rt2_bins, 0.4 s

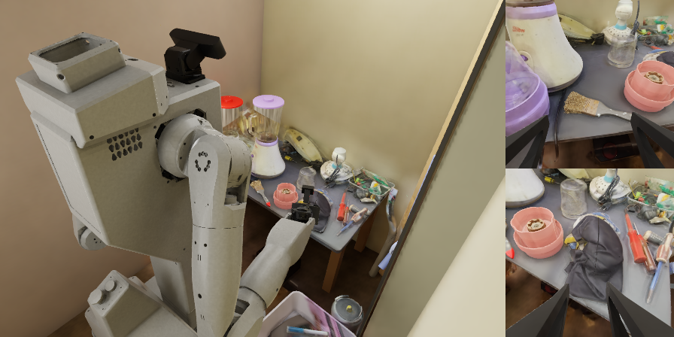R 445 -217 115, 79 32 -52, 39 -92 3, 42. L 451 120 114, 91 -21 -36, -22 -98 0, 89. Camera -423 -666 964, 63 53 -56, 64 -77 0

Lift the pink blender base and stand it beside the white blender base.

0 126 137 113 123 150 168 135 141 60 107 127 132 89 3
